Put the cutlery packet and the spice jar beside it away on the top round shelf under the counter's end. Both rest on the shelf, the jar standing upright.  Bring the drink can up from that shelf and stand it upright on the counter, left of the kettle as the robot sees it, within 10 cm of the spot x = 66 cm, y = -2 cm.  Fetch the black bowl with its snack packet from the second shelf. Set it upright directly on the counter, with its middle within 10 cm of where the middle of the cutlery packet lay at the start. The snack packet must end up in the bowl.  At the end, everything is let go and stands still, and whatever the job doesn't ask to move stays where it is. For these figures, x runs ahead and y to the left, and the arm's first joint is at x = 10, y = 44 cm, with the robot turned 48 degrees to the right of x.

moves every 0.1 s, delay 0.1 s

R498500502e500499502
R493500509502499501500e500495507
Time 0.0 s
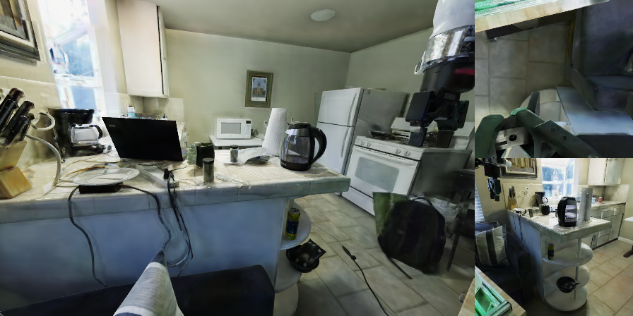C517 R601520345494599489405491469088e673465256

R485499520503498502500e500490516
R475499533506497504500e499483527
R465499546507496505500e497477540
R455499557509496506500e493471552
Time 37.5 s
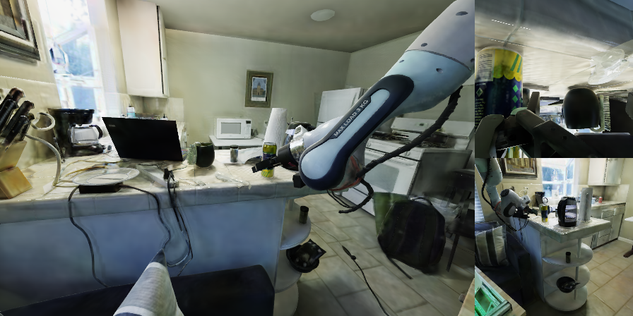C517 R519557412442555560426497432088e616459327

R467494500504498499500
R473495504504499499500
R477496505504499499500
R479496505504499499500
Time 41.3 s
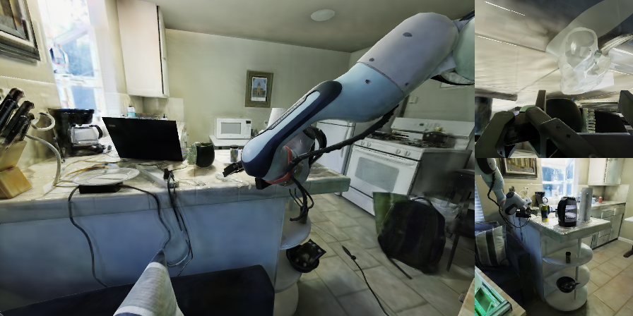C517 R493566419445560558428500431076e596473328

R490516506
R492506505
R494501504
R495499503
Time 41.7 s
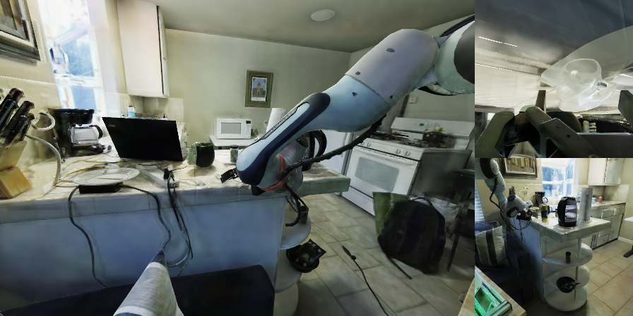C517 R491571420445561558428500431076e593477330

R496501503
R497502502500499500460
R498503502499499500460
R499503501499499500460
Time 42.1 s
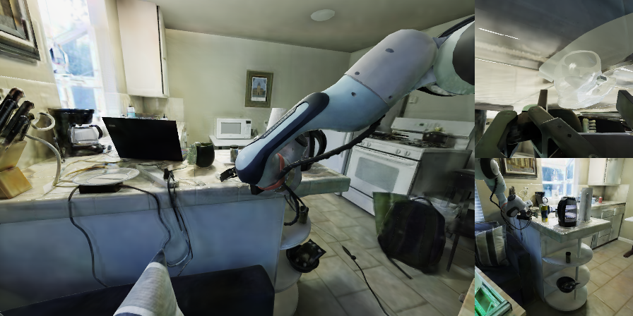C517 R491571421445560558428500431067e593478330

R499502501499499500460
R499501499499499500460
R499500498499499500460
R499500497499500500460
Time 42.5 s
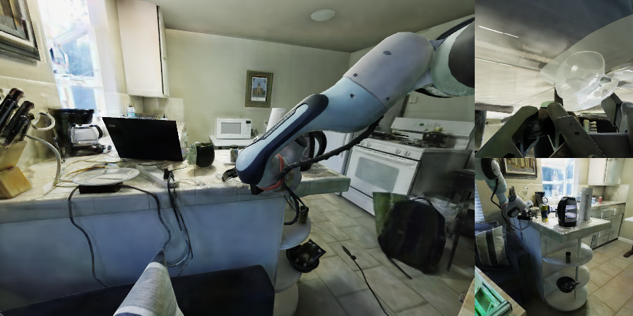C517 R491571421444560557429501430045e593478331

R500500498499500500460
R500500498
R501500498
R501500498
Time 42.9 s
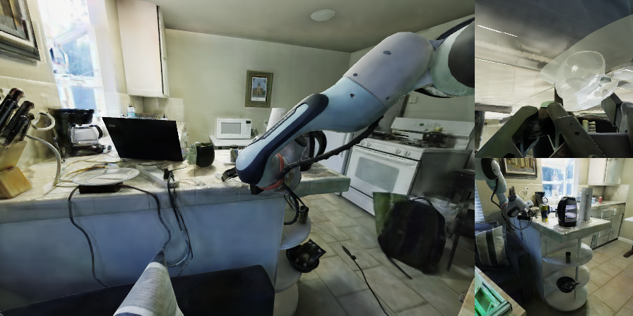C517 R490571421444560557429501430045e593478331

R501500498
R503488496
R504475495
R507463493
R509454492
R509463492
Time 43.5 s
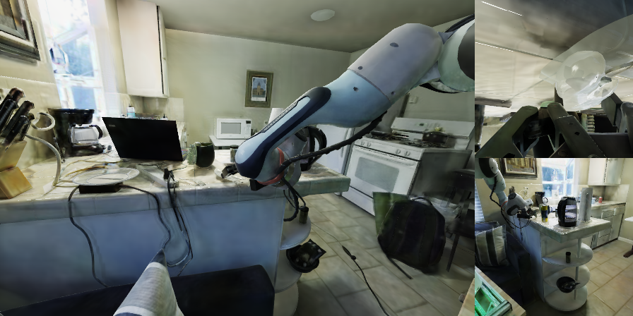C517 R490566421444561556429499430045e593476329

R510477493
R511490495
R512499498
R512500500
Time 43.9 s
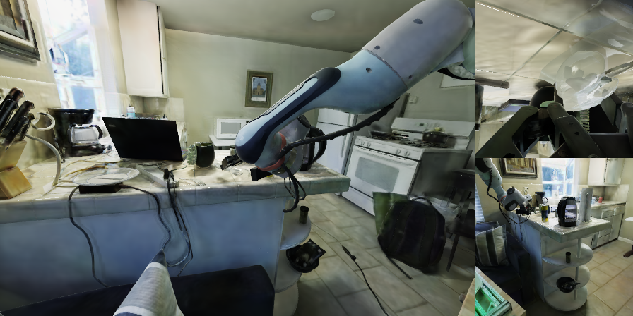C517 R490559419443560556429498430045e595472324

R510499500
R508497499
R505496498
R502496498
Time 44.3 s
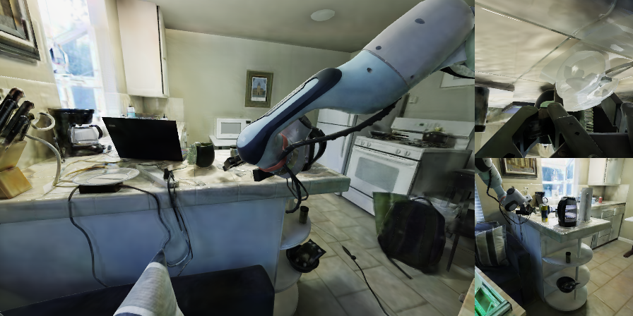C517 R492559419444561557429500430045e595471323

R501497499
hold
hold
hold
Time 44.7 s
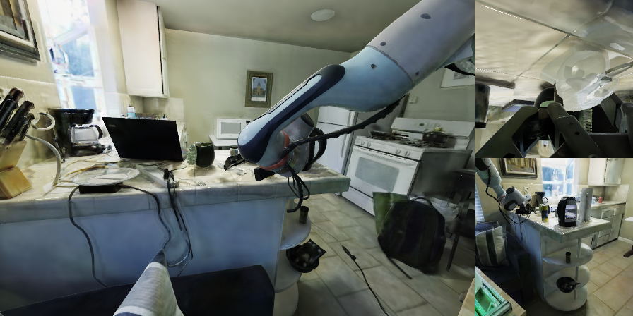C517 R492559419444561557429500430045e596470323

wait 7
R507501489
R516501476
R524501464
R522498468
R525495466
R527493464499501501490
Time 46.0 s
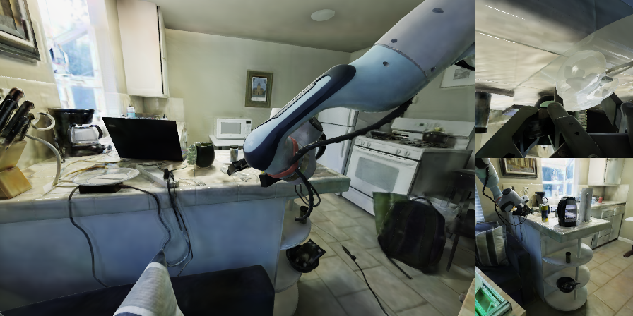C517 R497561410445562557429501430045e600467321

R530494460
R524494467
R526495465
R528496463
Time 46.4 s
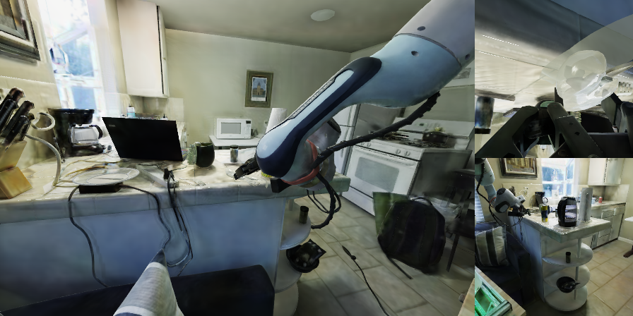C517 R503561402446562556429502430045e604463319

R530496460
R533500459499502502490
R536502460499503502490
R533503466499503502490
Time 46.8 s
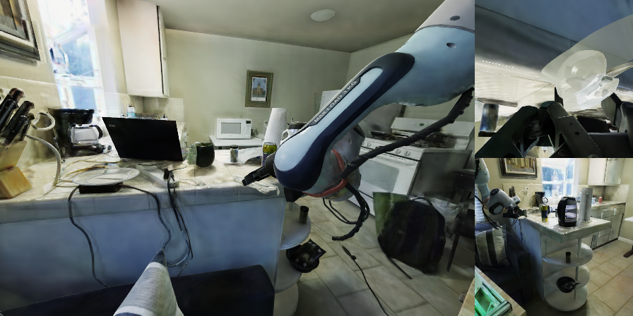C517 R511562392447563557428502431045e608459315

R534507469499504502490
R535512471499504501490
R530511476499504502490
R530516480498505502490
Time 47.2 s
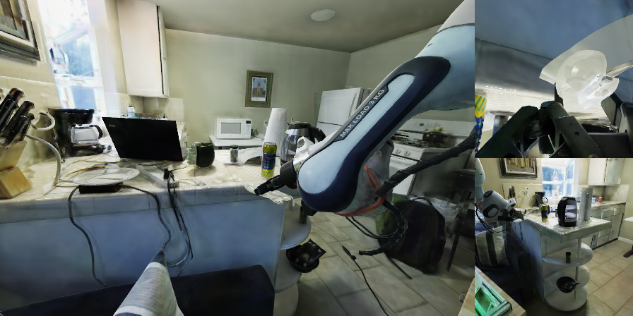C517 R522568383450565558425502433045e612457313

R530519484498505502490
R527519487499505502490
R526523491499505502490
R525528495498506502490
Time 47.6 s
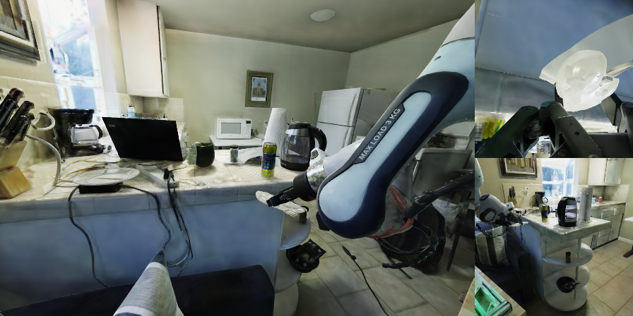C517 R531574380454567558422502437045e612457313

R525533498498506502490
R525536502498507502490
R525538505498507502490e475518516
R524539505498507502490e474521517
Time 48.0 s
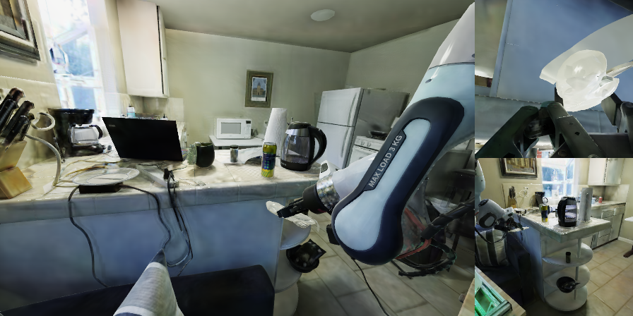C517 R540583380459569559419502442045e608460315

R515528504499505502490
R515527505499505502490
R515528507499505503490
R519532509498506503490
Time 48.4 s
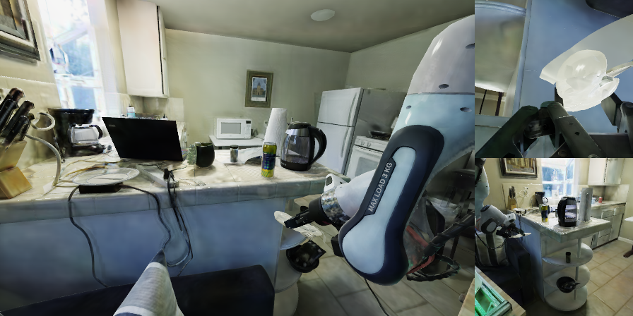C517 R548594381464571560415503447045e602465320

R523537513498506503490
R525539516498506503490
R525539518499506503490e478532528
R524538519499506503490e479533528
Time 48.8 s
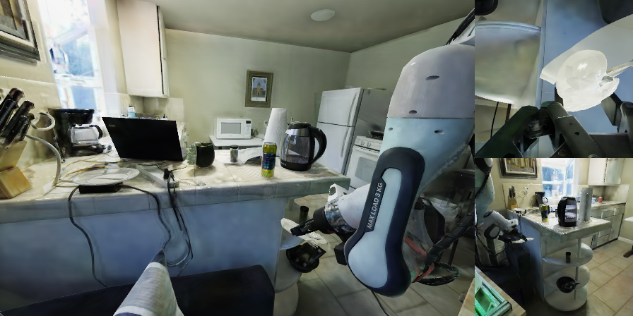C517 R555603385468573560413503451045e598470325

R522537520499505503490
R519537521498505504490
R518536524499505504490
R518536527499505504490e488538532
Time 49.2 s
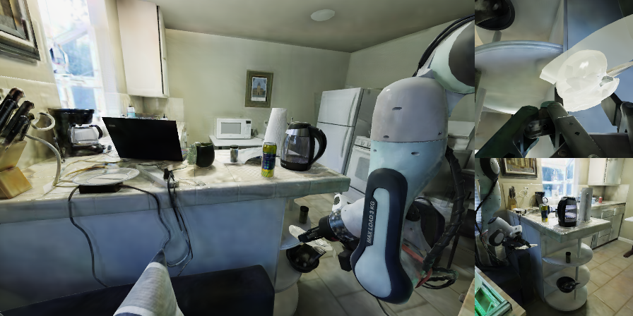C517 R565614390473575561411504455045e593478332

R518536529499504504490
R510527521499503505490
R508526523500503505490
R508527525500503506490e494534523
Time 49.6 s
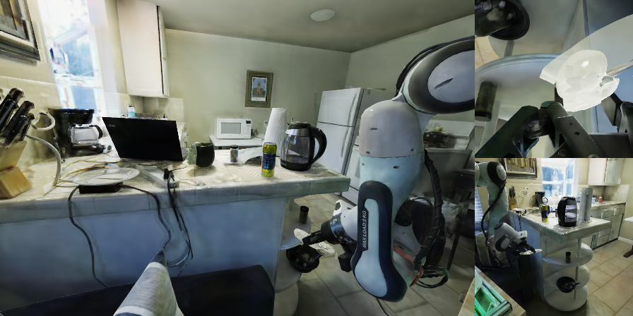C517 R573623397476576561409504459045e591486340

R508528528500503506490e495535523
R507530534501504506490
R506530538502504506490
R502528536502503506490
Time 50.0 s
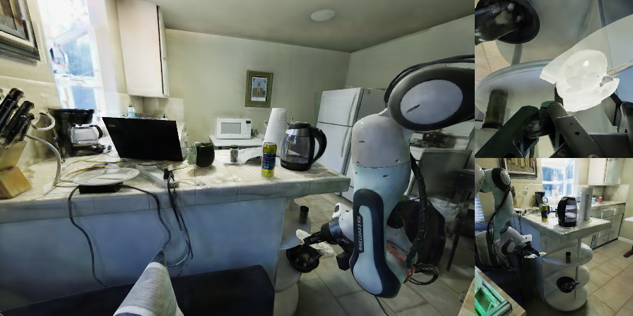C517 R578631406478576562408504462045e590495346

R497526540502502506490
R494524543503502507490
R491522542503502507490
R488520544503502507490e499535514
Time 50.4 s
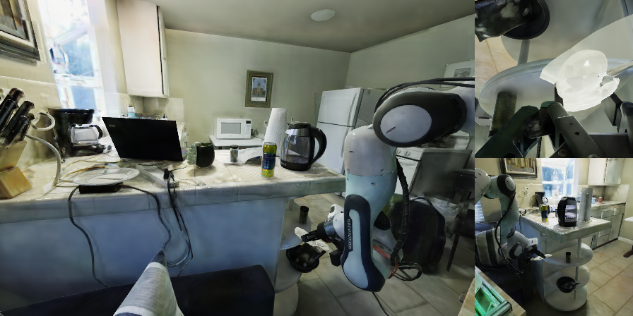C517 R579636417479573564407505464045e591502351

R485520545503502506490e497535512
R482519546503502506490
R479519547504502506490
R478519548504502506490
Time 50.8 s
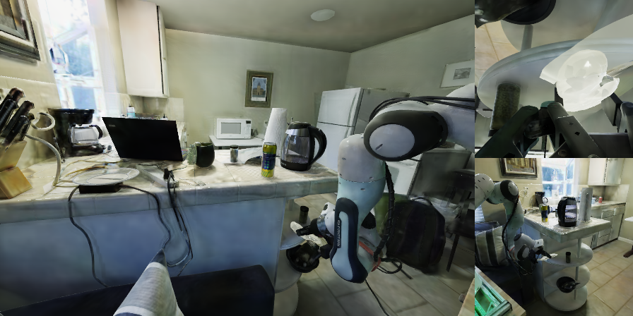C517 R578638430478569569406504466045e591509354

R479519549504502506490
R485517537502502505490
R487518534502502505490
R489518530502502505490
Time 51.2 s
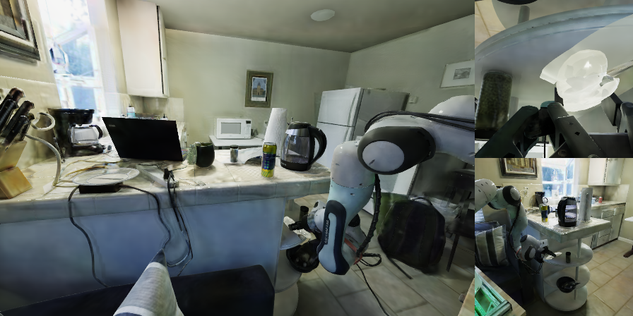C517 R573641443477566572406504467045e590517356

R489518529502502505490
R490518527502503505490
R492515519501503505490e499526502
R493516515501502505490
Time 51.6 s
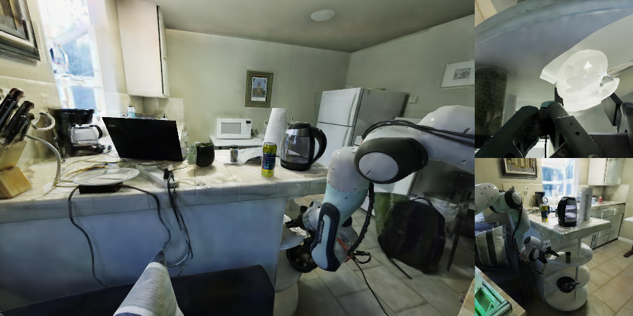C517 R571643450477563574406504467045e591522357

R493516512500502504490
R493516510500501504490
R492515509500501504490
R493515508500501504490
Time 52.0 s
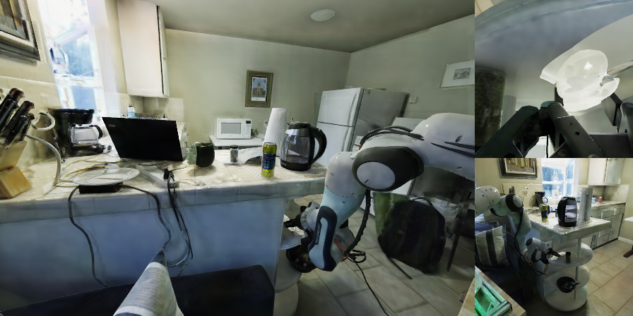C517 R570645454476561575406503467045e591527358

R493515508500502504490
R494515509500502504490
R495513507499502503490
R496511504499502503490
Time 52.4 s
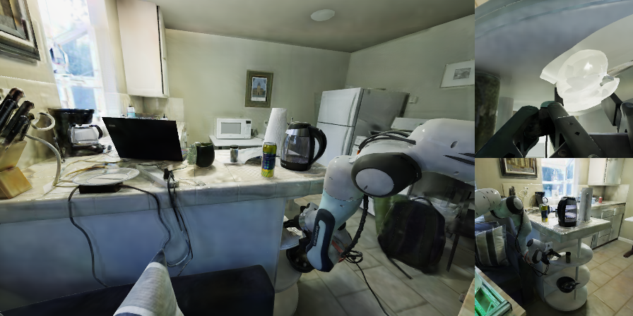C517 R569647456476561576406503467045e591530358

R497509502499502503490
R498508501499502503490
R498508500498501503490
R498508500498501503490
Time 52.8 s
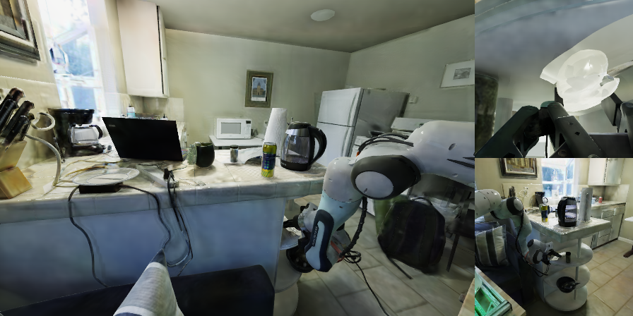C517 R569648457476560576405503468045e591531358

R498507500498501503490
R498506500
R499504500
hold
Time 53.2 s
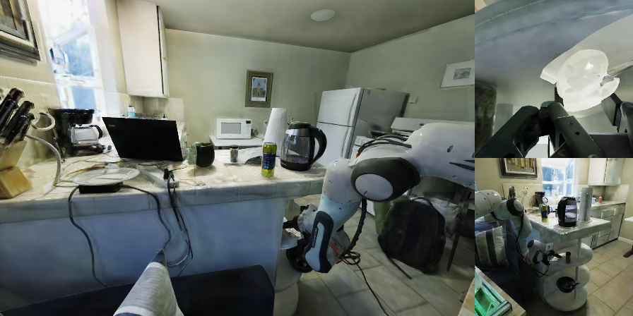C517 R568650456476561576405500469045e591532358

hold
hold
hold
hold
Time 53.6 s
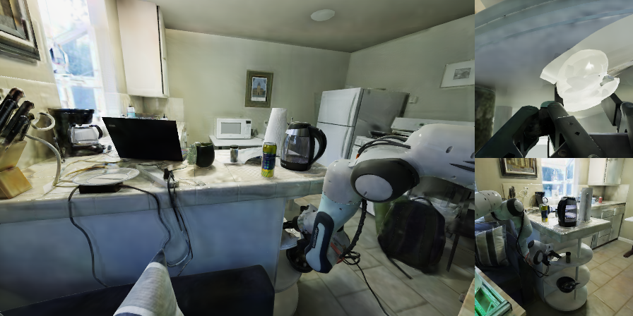C517 R568650457475561575405500469045e592533358

hold
R499499498500500500526
R499499498500500500526
R499499498500500500526
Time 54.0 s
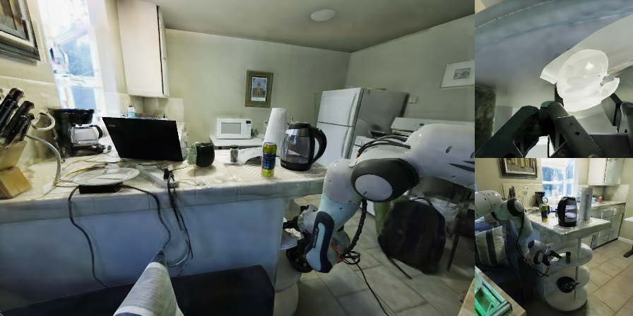C517 R568650457475561575405500469048e592533359

R499499498500500500518
R499499498500500500509
R499499498
R499499498
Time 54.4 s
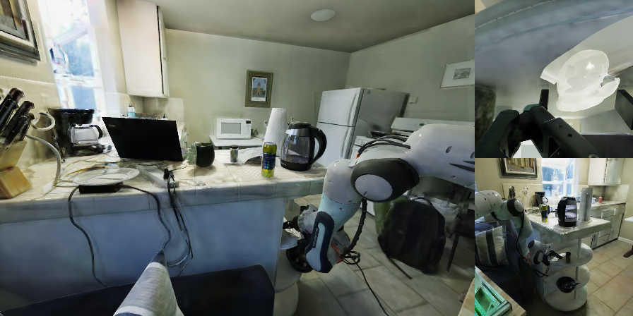C517 R568650457475561575405500469070e592533359

R499499498
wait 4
R503488491
R506478482
R511476469496499498500
R515477458491498496500
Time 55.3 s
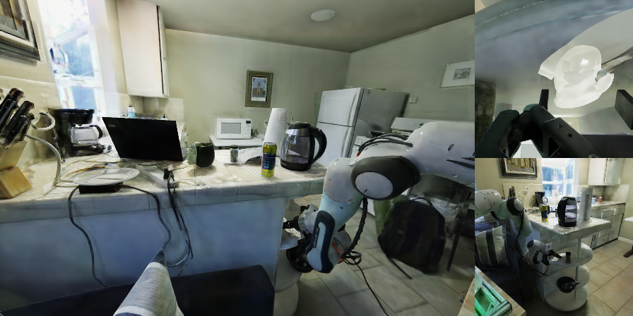C517 R569647454475561575405500468070e591528358

R514482461491498496500
R517485458488497495500
R520490455486496495500
R520494457486496494500
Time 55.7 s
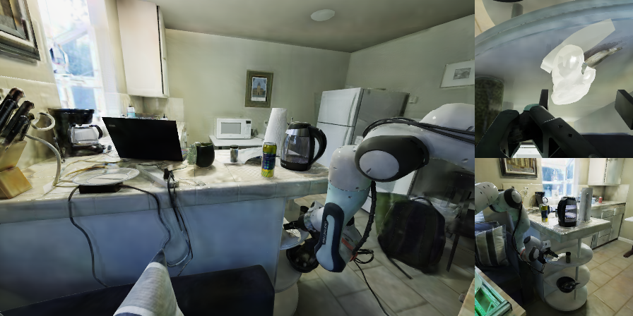C517 R571643443474568568407501464070e592517357

R525495457485494493487
R528494457484491493487
R527494464486491494491
R530492465486490493490
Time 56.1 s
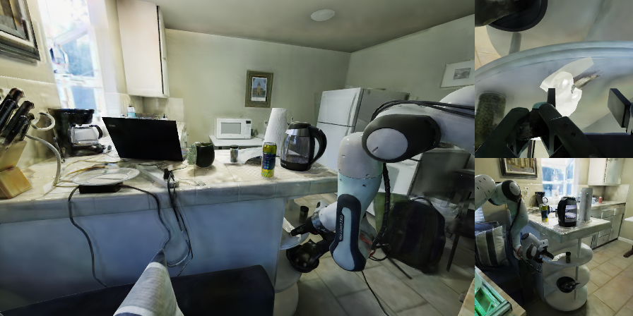C517 R576643432474577558410501457057e594508357

R529492467487490493490
R526493468488489492491
R520493478492492494500
R517494482493493495490
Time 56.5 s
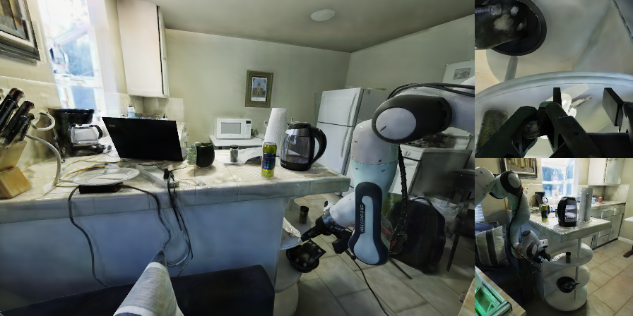C517 R583642422473585546414500449047e602499359

R515496484494494495490
R515497486494494495493
R514497489495494495500
R513497492495495496500
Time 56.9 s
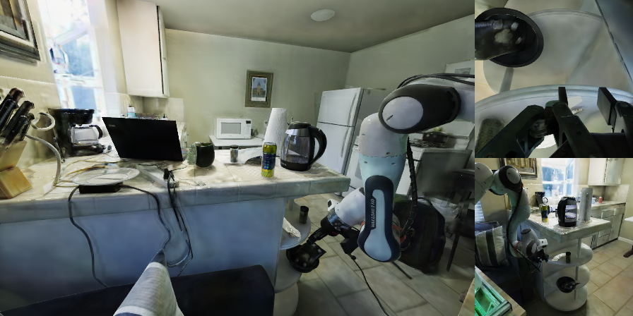C517 R586641416473588539417500444037e606494360

R512497494496496496500
R512497495496496497500
R512497495497496497500
R512497496497496497500e513490502
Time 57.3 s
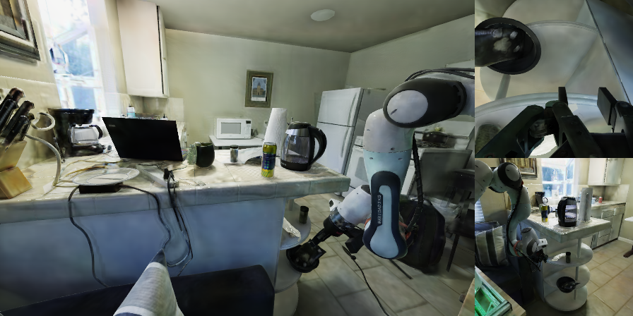C517 R588641413474590534420499440037e608491360

R511498499498497497500
R509498502499498497500
R508498504
R508499505
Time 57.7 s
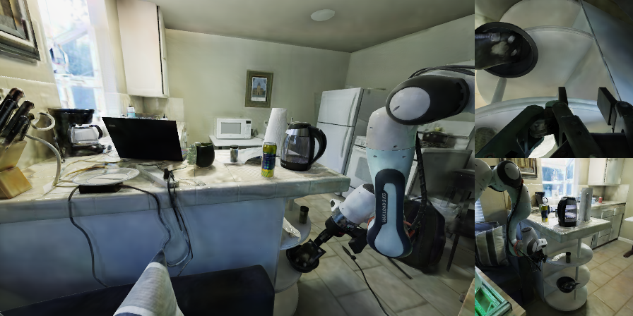C517 R588640411473591532421498438037e610490360

R508499505
R508499505
R507499506
R506499505
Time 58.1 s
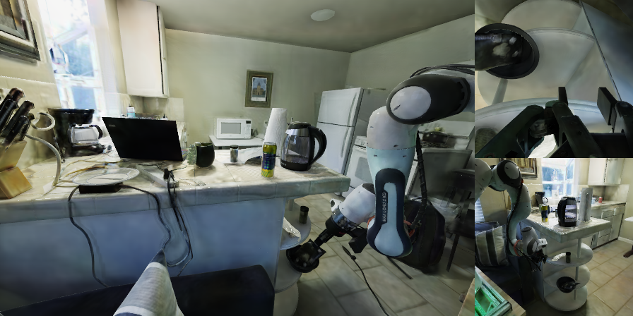C517 R590640411475591532421500438037e610490360

R504499504
R502500502
hold
hold
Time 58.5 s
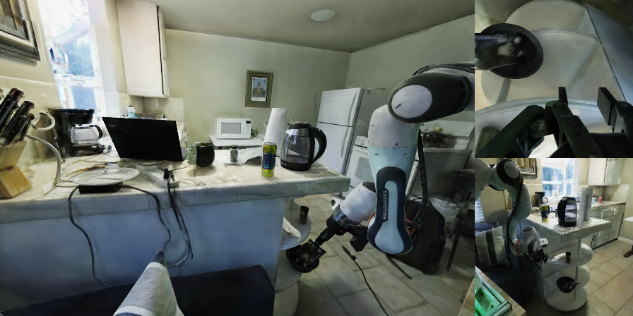C517 R591640412475592532422500438037e611489360

R498501500
R498501500
R498501500
hold
R498501500
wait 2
R498502499e501501501
R497505496498499500500e501502502
R495510490496498499500e500504503
R495516484493497498500e500506504
R494522478491496497500e500509505
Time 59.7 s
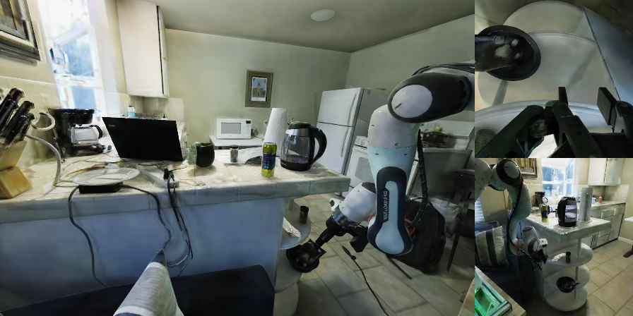C517 R590641410476592529423500436037e611489360

R495528473489495496500e499512507
R496533469488494495500e499516509
R499537465488494493500e499518510
R503540463488493491500e499520511
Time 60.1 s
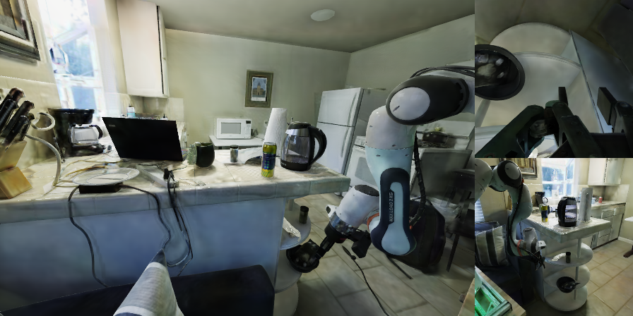C517 R589649400481597516430498429037e610491361

R507541461488492489500e499522512
R513541461488491488500e500524512
R520541465490490486500e500525513
R526541471493490485500e500527513
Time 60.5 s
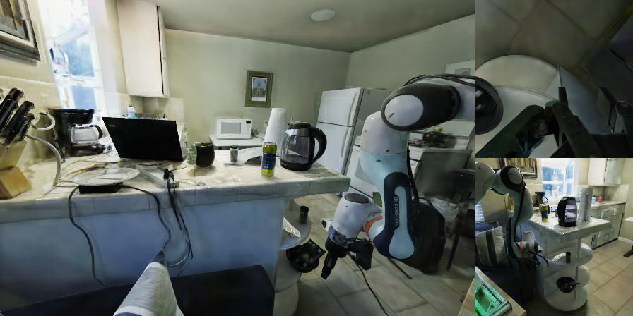C517 R592658388492600504438498421037e610495363

R530541476496489484500e499528513
R532540481498488484500e498529512
R534539491501487484500e499530512
R534537500505487485500e500530512
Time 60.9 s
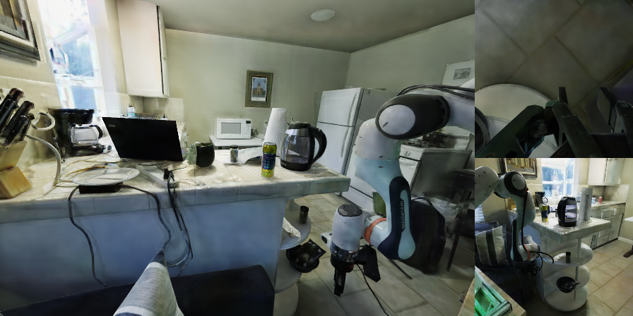C517 R604669381513599501454506412037e610501366

R533536509508487486500e501531512
R529534518511486488500e502531511
R524533526513486491500e502531511
R517531532515486494500e503531510
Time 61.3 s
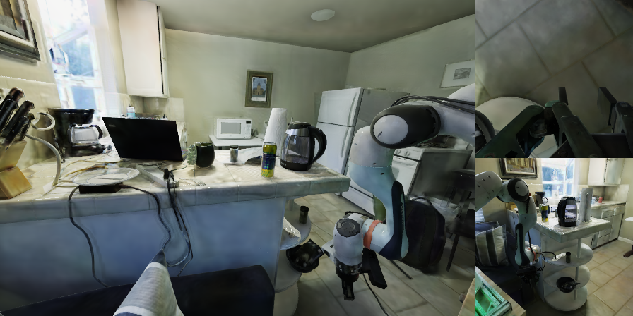C517 R614676386526596513470521407037e609507368

R511529537516486497500e503531509
R503528540517486499500e503531509
R496526541517487502500e503530508
R488524540516487504500e503529507
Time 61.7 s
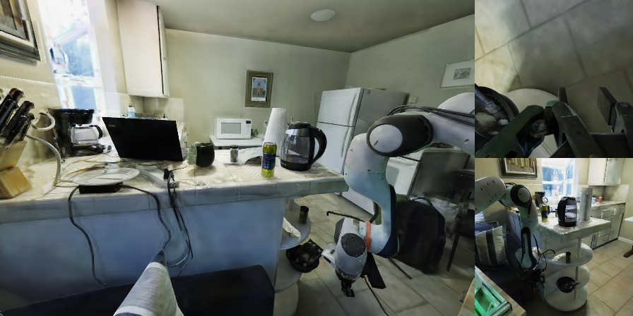C517 R619681400528589536490540409037e610513370

R483523537515488507500e504528507
R479521534514489508500e504527506
R476519530513490510500e504526506
R475518524511490510500e504524505
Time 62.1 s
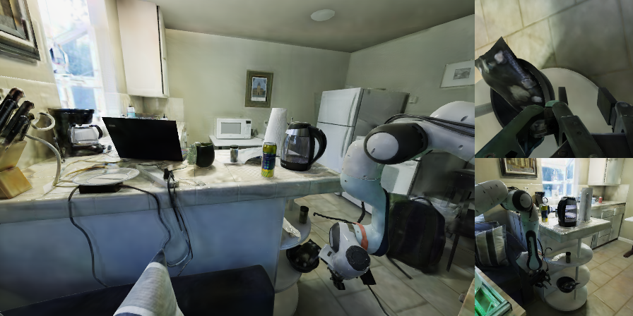C517 R613684416517581557502557418037e610519371

R476516519509492510500e504522504
R478515513507493510500e505520504
R482515507504495509500e505518504
R487515501502497507500e505516503
